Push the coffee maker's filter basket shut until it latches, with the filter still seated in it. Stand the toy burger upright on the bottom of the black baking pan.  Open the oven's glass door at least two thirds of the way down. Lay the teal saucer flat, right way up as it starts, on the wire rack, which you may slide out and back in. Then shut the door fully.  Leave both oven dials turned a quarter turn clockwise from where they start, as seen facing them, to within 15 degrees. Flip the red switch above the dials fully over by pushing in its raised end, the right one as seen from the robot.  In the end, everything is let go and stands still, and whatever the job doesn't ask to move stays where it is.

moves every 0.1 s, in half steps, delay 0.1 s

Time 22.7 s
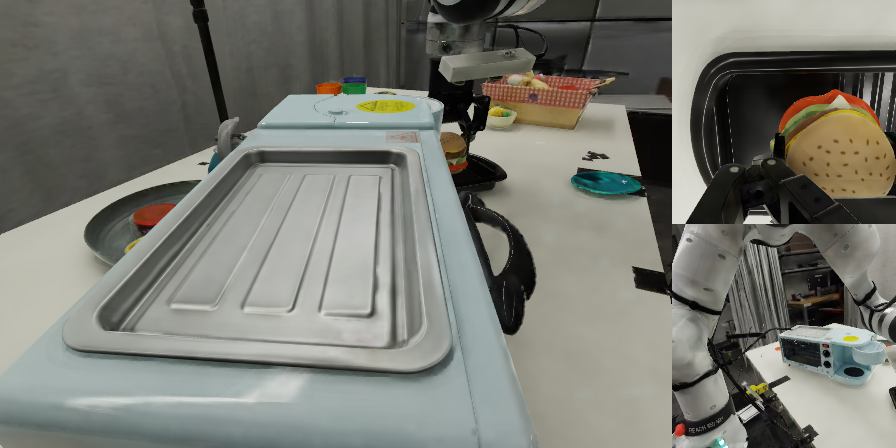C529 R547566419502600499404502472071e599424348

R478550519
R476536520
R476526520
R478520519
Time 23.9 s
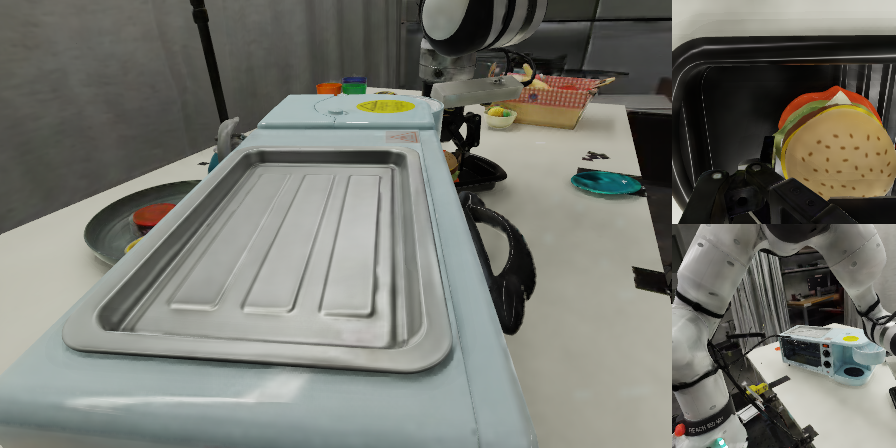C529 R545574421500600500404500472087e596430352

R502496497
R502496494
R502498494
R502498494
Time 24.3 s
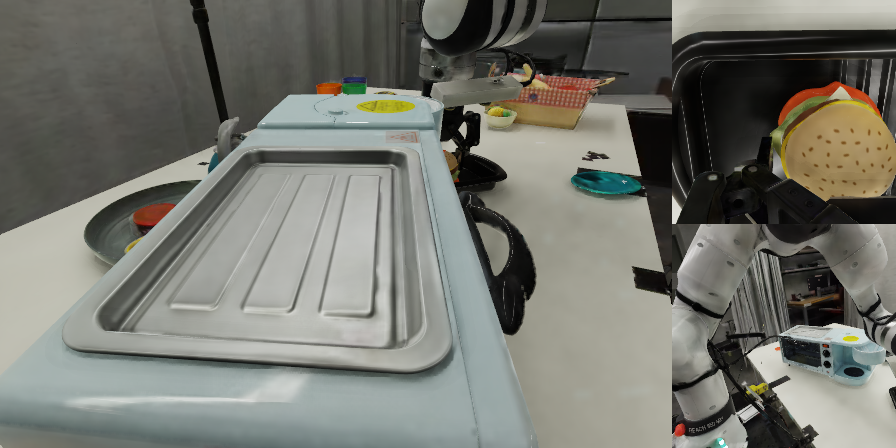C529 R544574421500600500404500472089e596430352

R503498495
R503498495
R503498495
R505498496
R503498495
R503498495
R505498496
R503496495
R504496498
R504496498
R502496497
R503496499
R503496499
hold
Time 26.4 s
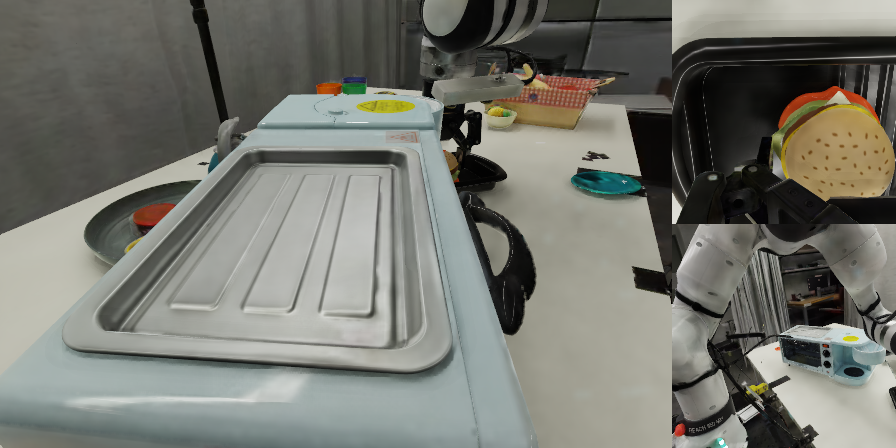C529 R545573421500600499404500472089e597428351

R508366488
R529350454491504499500
R550348420481510499500
R568364387474514499500
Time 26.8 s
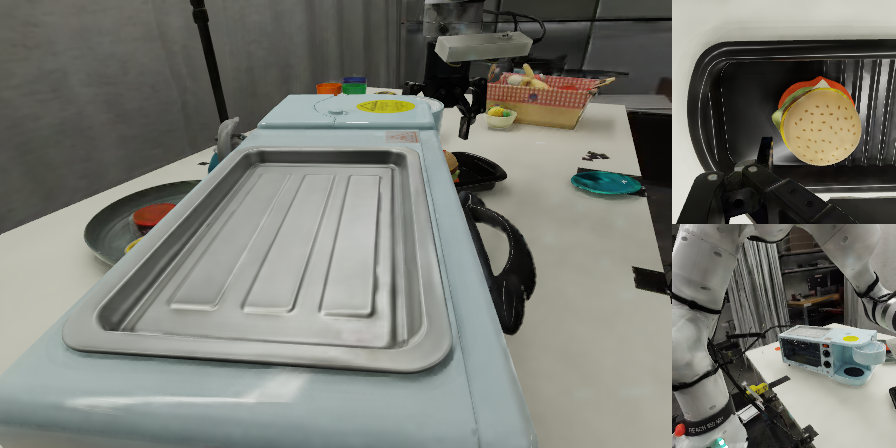C529 R545556419499600496404498473089e603419346

R578380369470518501500
R571396354469518503500
R557404345467520502500
R531416335469520503500
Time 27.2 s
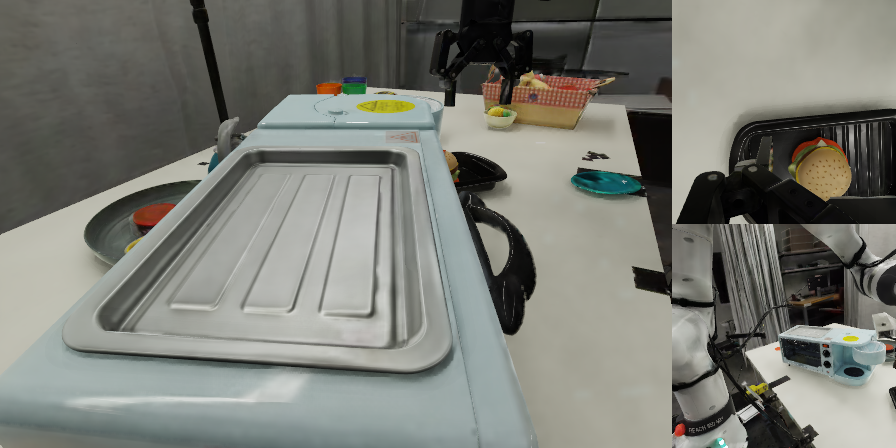C529 R555538400498598480402494480089e614406334

R507426330470520501500
R482442328473520501500
R465454328474520499500
R452464329476520500460
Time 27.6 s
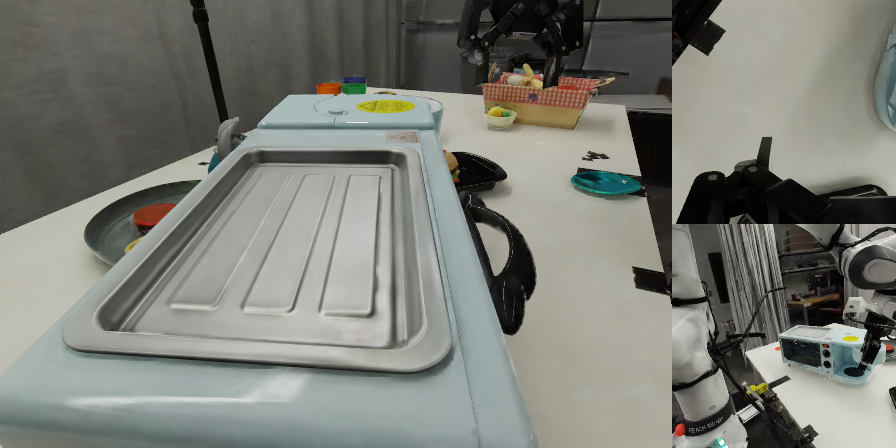C529 R556527374494593463401490490089e624399323

R446468335477520499460
R444470338477518499460
R443470339475518497460
R442472341475520497464
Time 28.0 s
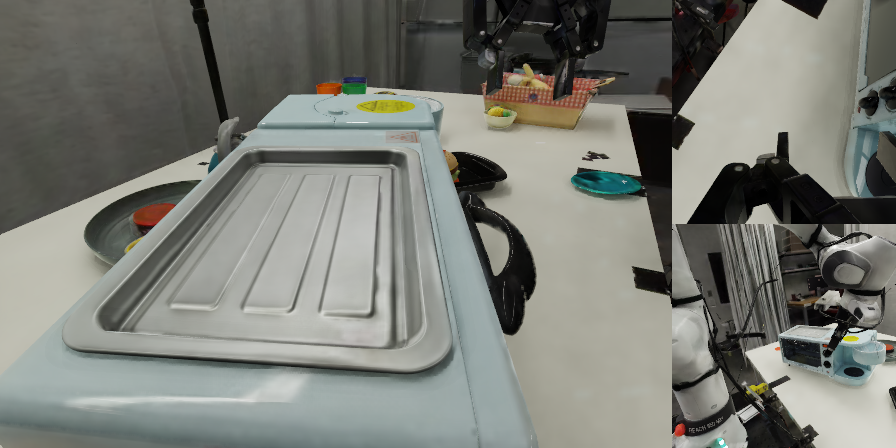C529 R547523348490586450401488498063e627396315

R442472341476520496473
R442484341479520495482
R442492341481518496491
R443514349489514495500
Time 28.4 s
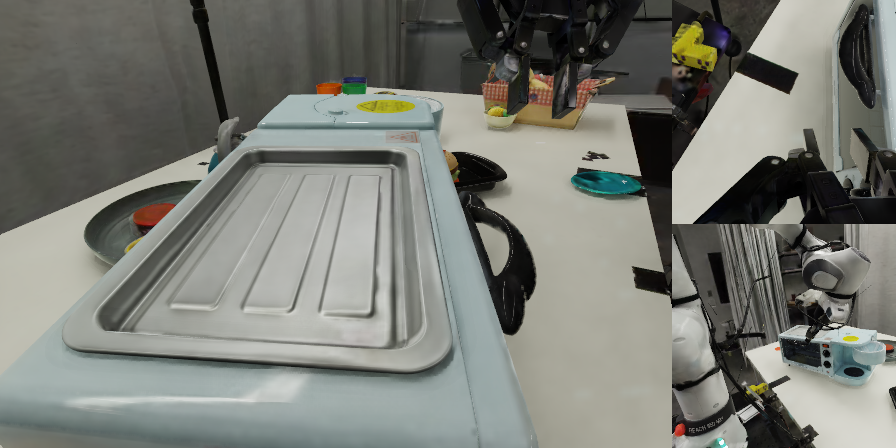C529 R538519321486578439401488506031e629395310

R444536359498512496500
R451544391503510495500
R459544418505508496500
R468534461505508496500
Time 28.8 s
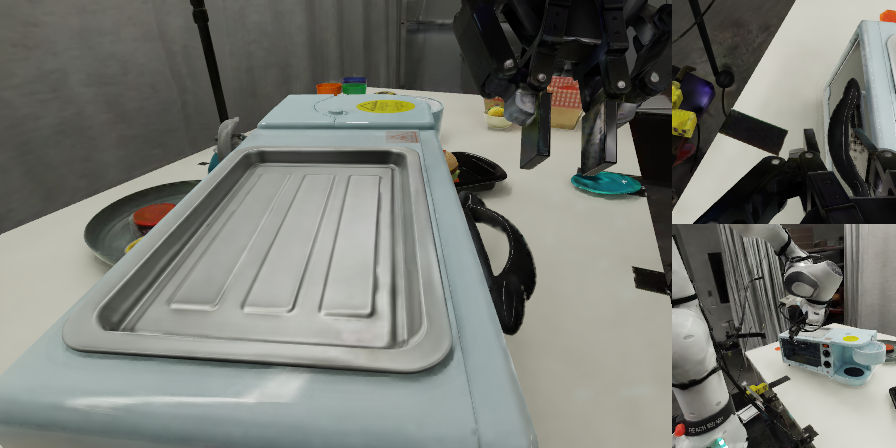C529 R532521298485574435401488509031e627395307

R476526493505508496500
R479518510505508496500
R481514514505508496500
R479512512505508496500
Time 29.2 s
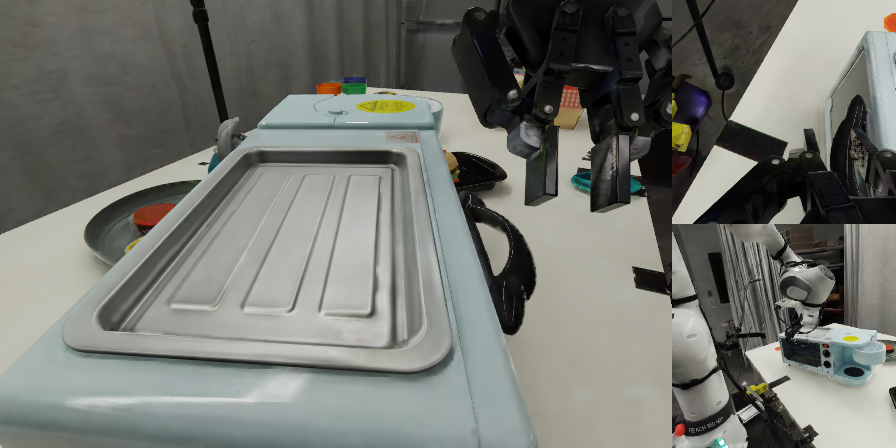C529 R531523294486575435401488509031e626396306

R479512512505508496500
R482512509504506498500
R485508504
R487504501
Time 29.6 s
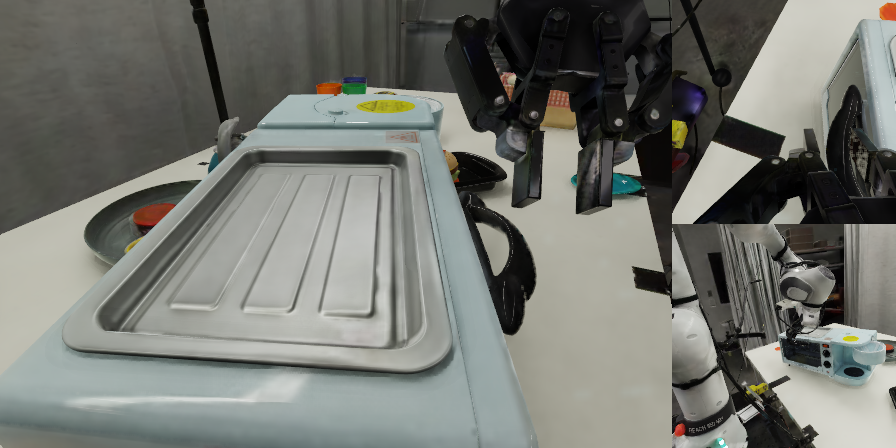C529 R530524296484576437401489512031e625396306

R491500499
R496498499
hold
hold
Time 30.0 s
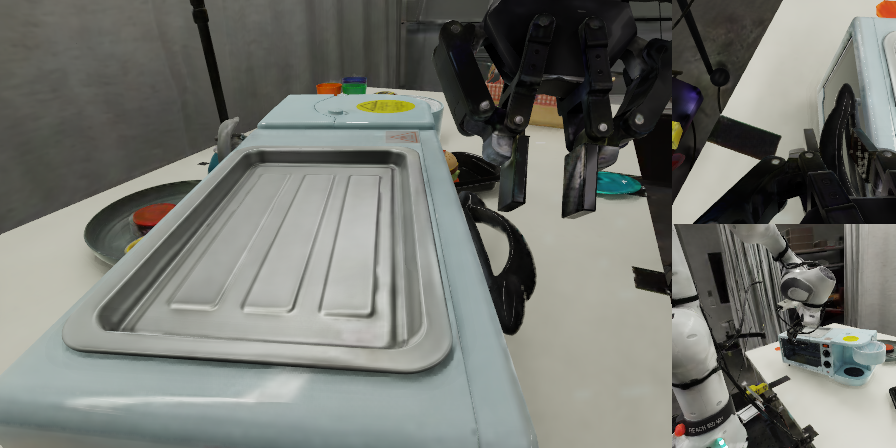C529 R528525296484576437401489512031e624396307

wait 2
R504500501
R504500501
R504500501
R504500501
R504500501
R504500501
R504500501
R504500501
R504500501
R504500501
R502510501
R499520502
R496526502
R496530502
R494532501
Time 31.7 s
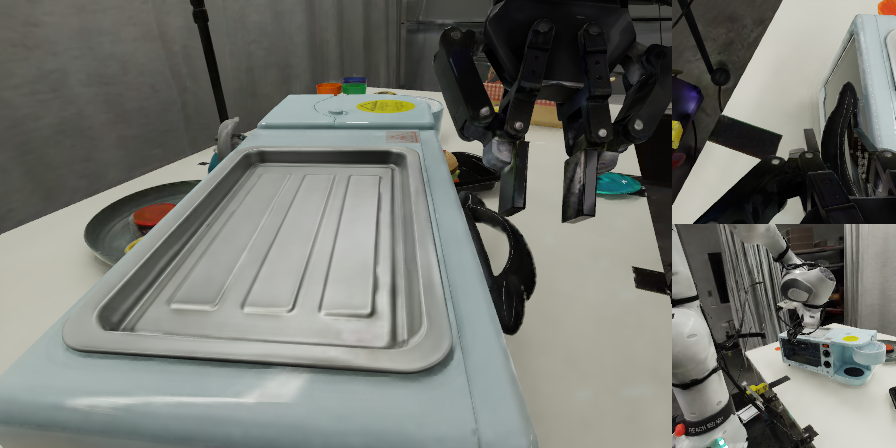C529 R529526296484576437401490512031e623396307

R494532501
R492524502
R490516500
R507516497499500509500
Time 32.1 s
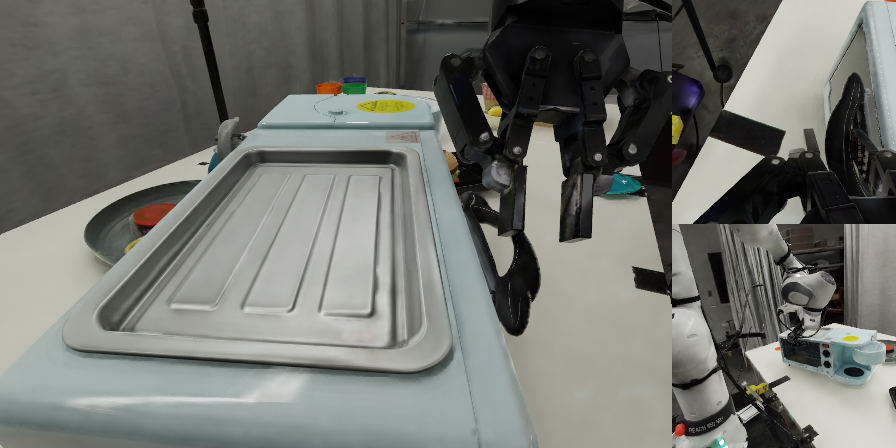C529 R529529296485577438401491512031e621397308

R525518495500500514500
R546526493501500523500
R562528491502502528500
R572530491503502534500
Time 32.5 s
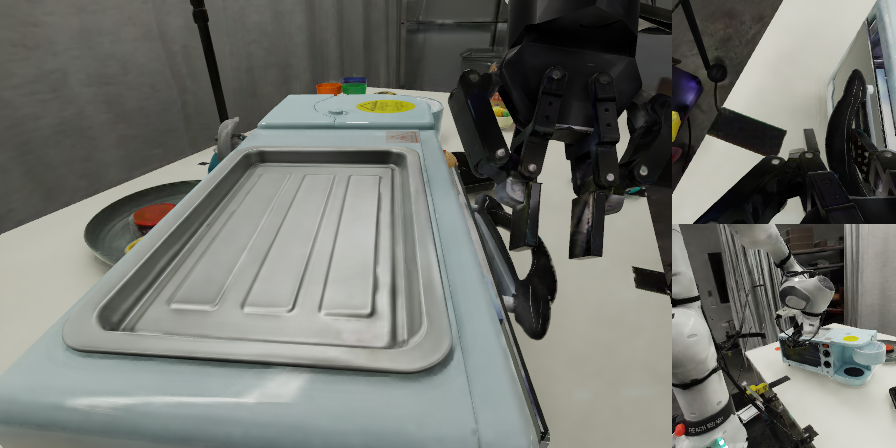C529 R532532295481575437402485511031e622397308

R573530492505502535500
R571536493507502539500
R567540495509502543500
R560544497510502546500
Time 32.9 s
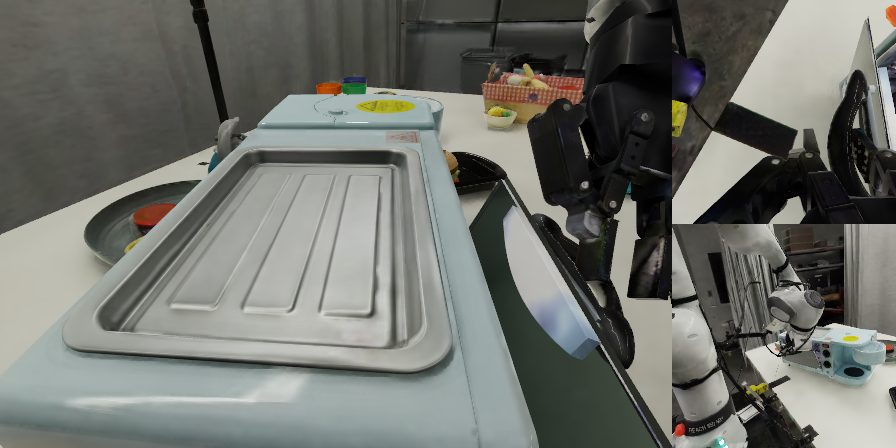C529 R542538293469572438406468511031e625396306

R553548500510502546500
R547554503508502544500
R539558503507502543500
R529558503503502541500
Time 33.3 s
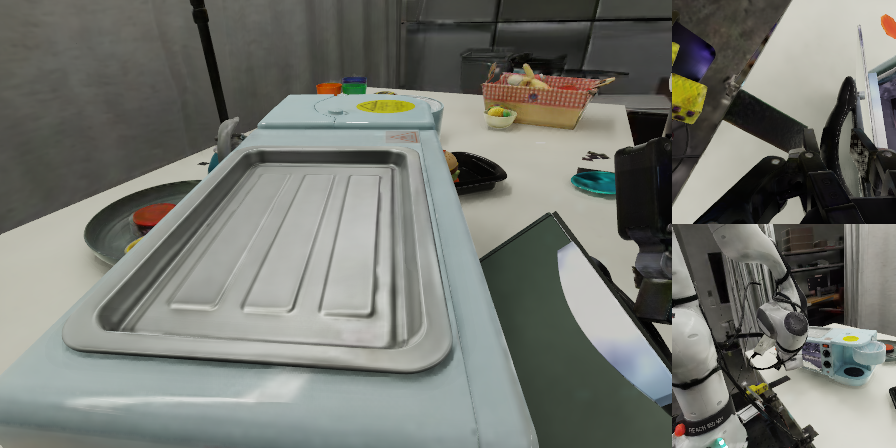C529 R552545292454566441415449509031e624396307

R523560506503504538500
R508544510501504527500
R498528511500506517500
R488514511499506512500
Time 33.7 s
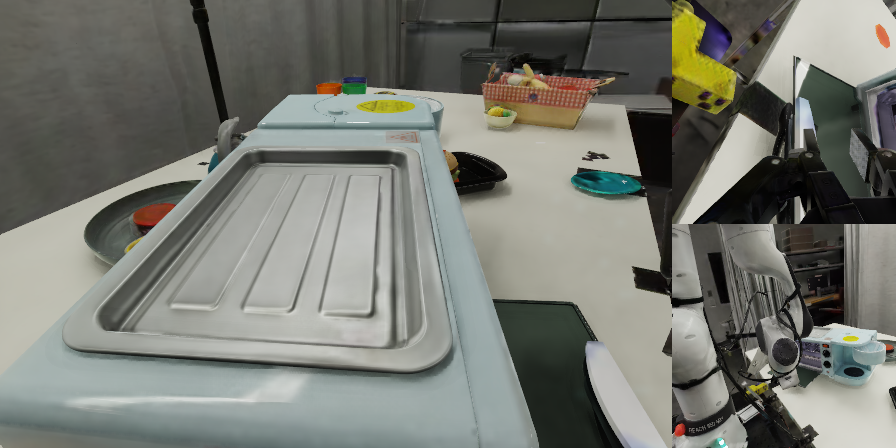C529 R558553291445559441424436507031e615399314

R480502511499506509500
R479498512500504507500
R479500512500506507500
R485502511499504504500
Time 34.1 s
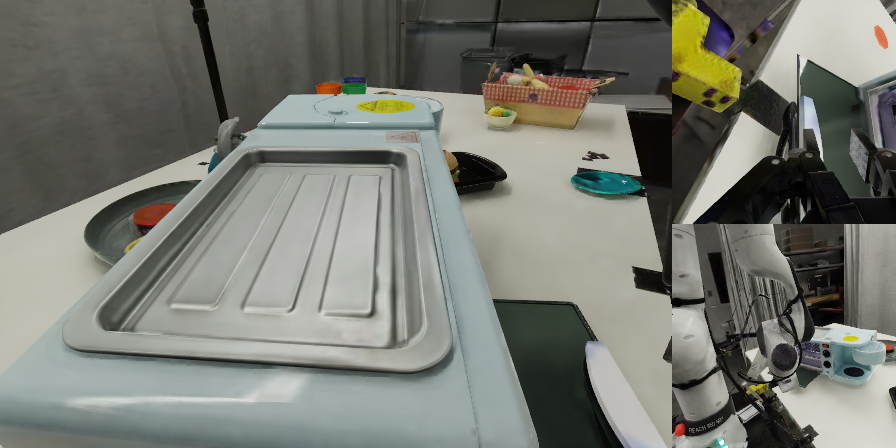C529 R557554291444558441425434507031e613400316

R493504507
R498504503
hold
hold
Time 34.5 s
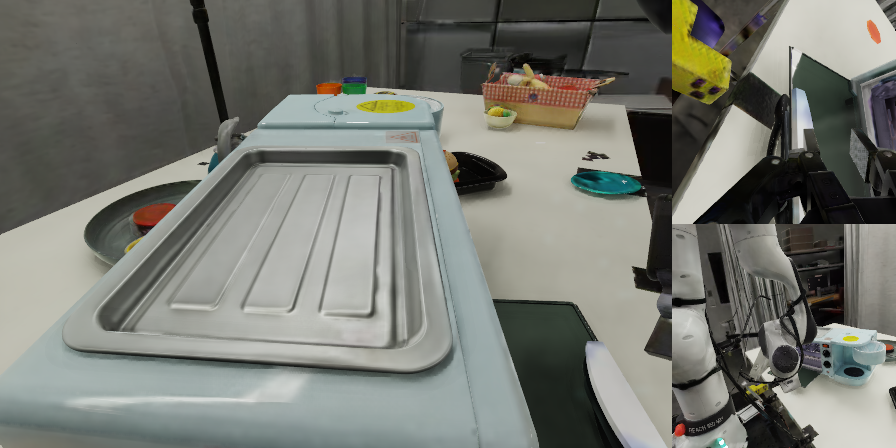C529 R555554293442557442426433509031e612401317

hold
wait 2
R505496521504496501500
R509492543509492501500
R520486591515482503500
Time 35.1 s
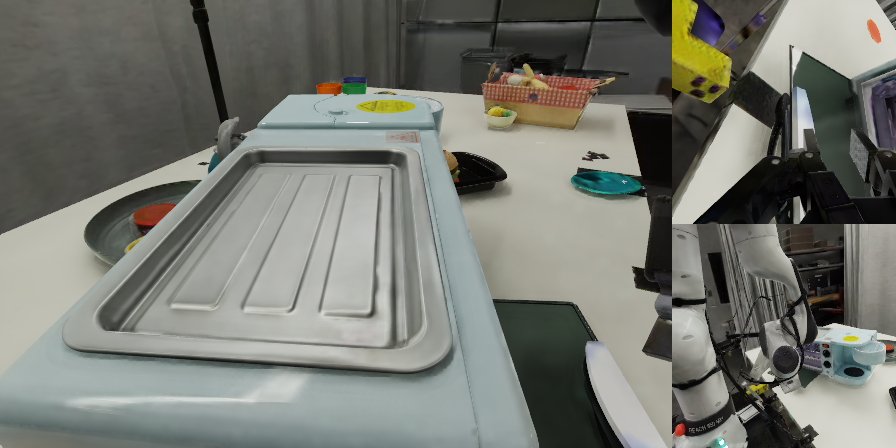C529 R555554293442557442426433508031e612401318

R528482633522474503500
R534476666528470502500
R536474680530468502500
R545476679532468500500
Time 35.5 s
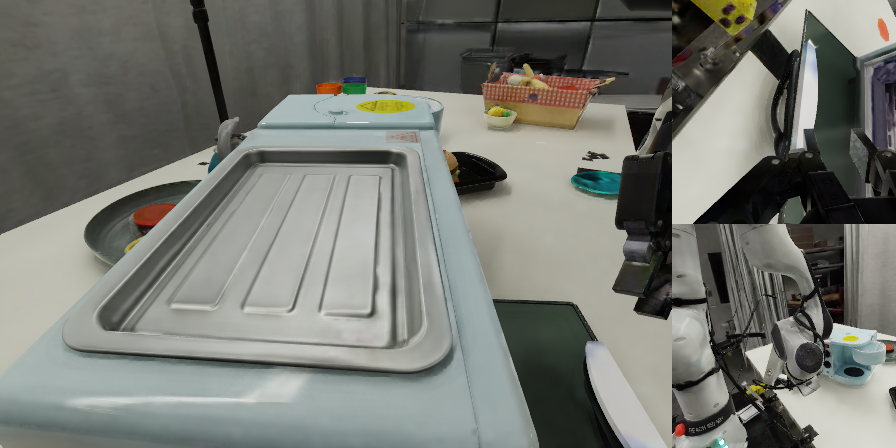C529 R559552311447560440429430493031e617400322

R552478676532466500500
R560482670530468499500
R568484666527468499500
R576484659524470500500
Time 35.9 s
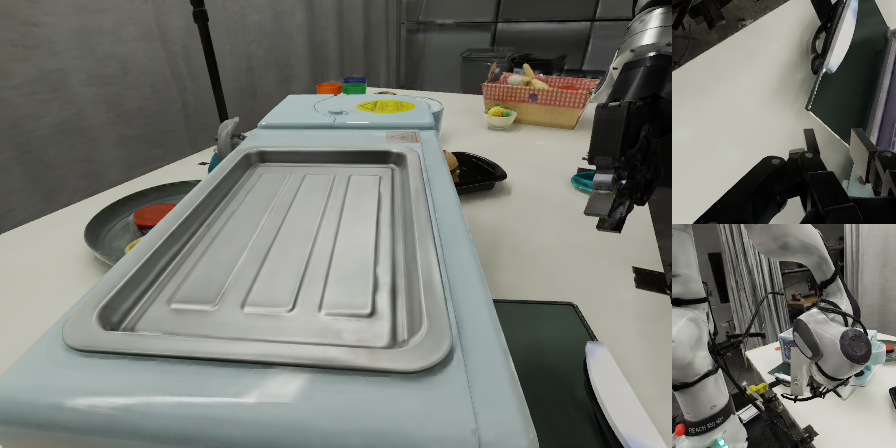C529 R567550338456569443433432470031e622400326

R582488656522470500500
R592494653521470502500
R597500652519470501500
R601504649519468501500
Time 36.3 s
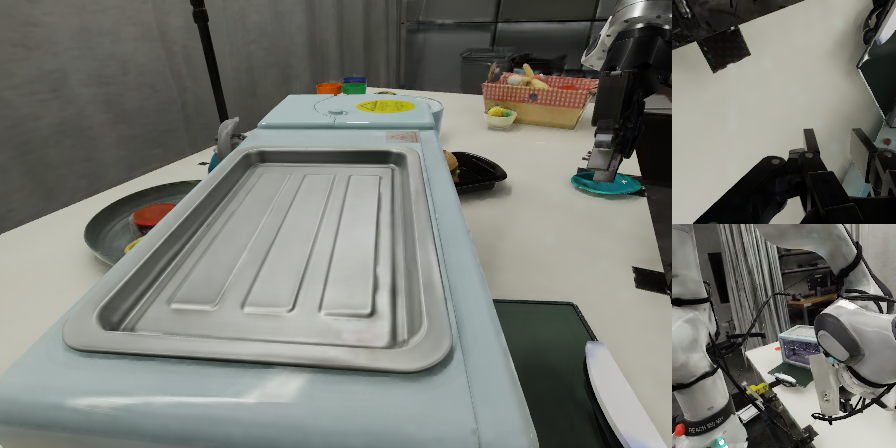C529 R580548361462576447439436453031e626401330

R601504649519468501500
R600504651519468501500
R600504651517468500500
R599508653517468500500
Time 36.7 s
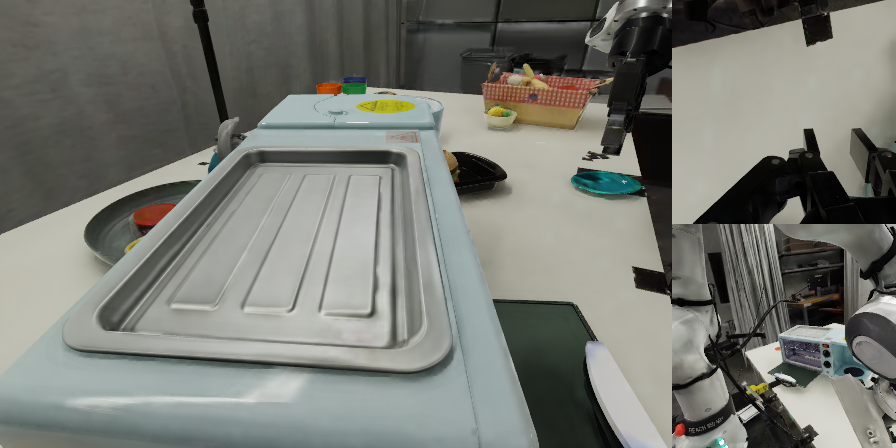C529 R596548383468581451447441439031e626404338

R601512654519468501500
R597536652514472500500
R594556647510478500500
R585584634504484498500
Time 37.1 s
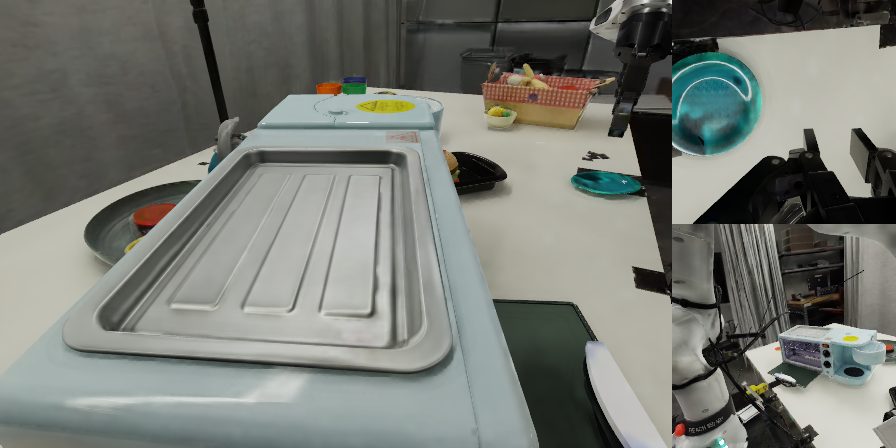C529 R611550405472585456455448428031e627410348

R579604625499488497500
R559596601498490496490
R538582582497492498490
R509550557497494501492
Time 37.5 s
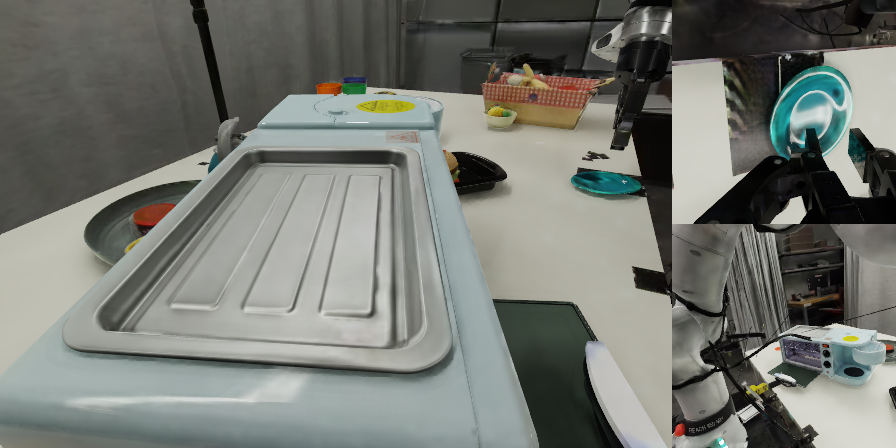C529 R625563420475586456457449425024e626422363

R492522540
R484502528
R481490521
R481488516
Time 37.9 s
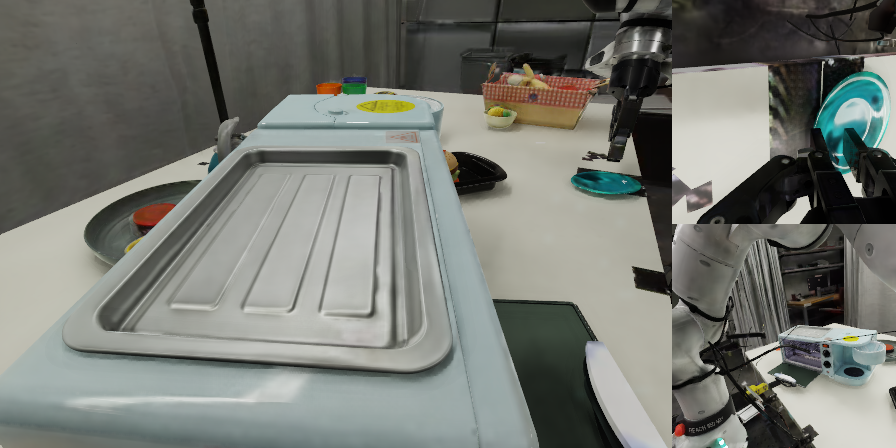C529 R627569424476586454458448425020e626430368

R484488513
R488492511
R494494505
R499498502
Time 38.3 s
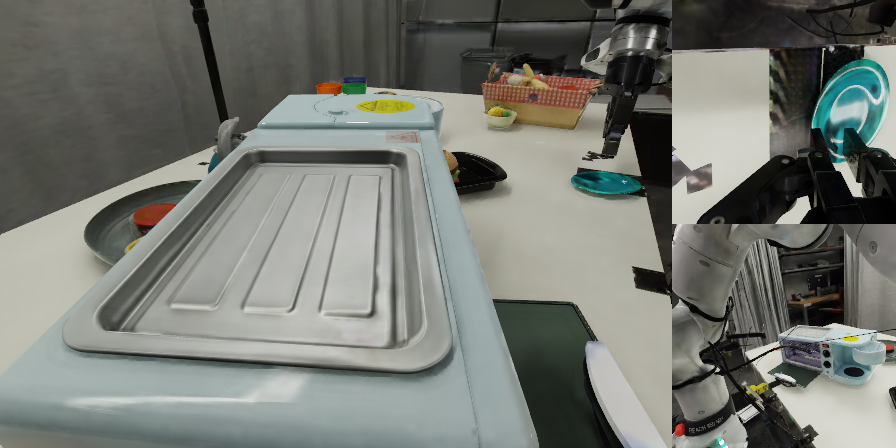C529 R625568426475586455459448425020e626430368

R500498500
R501500498
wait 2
R506512502
R511526505
R512534503
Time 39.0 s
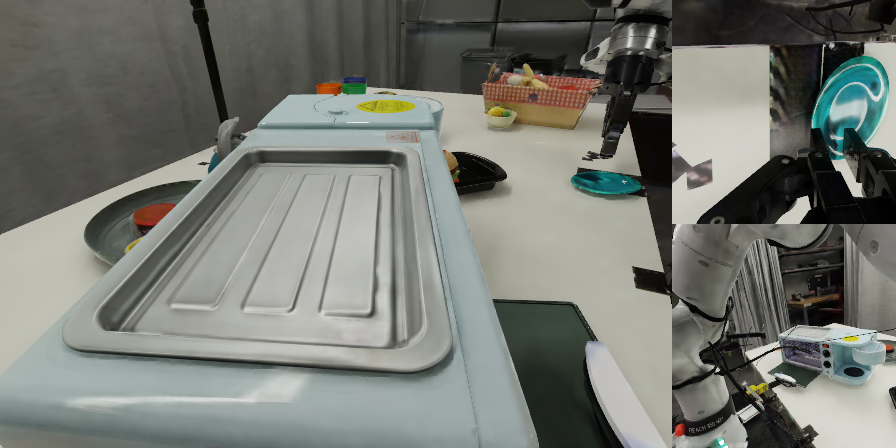C529 R625568426475585455460448425020e627430369

R513540506
R508538506
R504534505
R501528506
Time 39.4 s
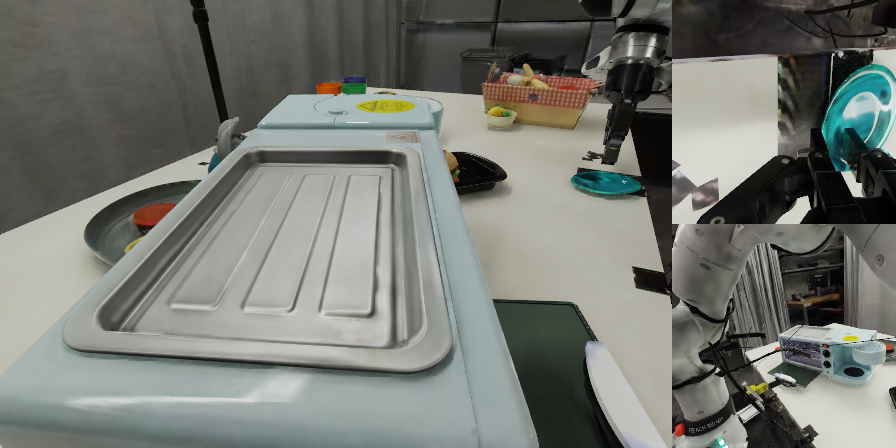C529 R626572425475584453459447426020e627432370

R500524507
R500522510506498499500
R502520511506498499500
R502522511506498499500
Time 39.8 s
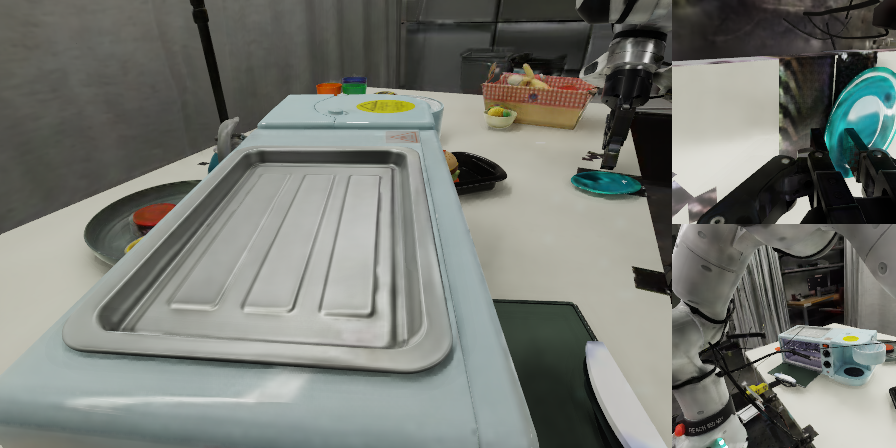C529 R626573424475584452459446426020e627434371

R503522509506500499500
R503520509506500499500
R503518509507500500500
R502516511507500500500
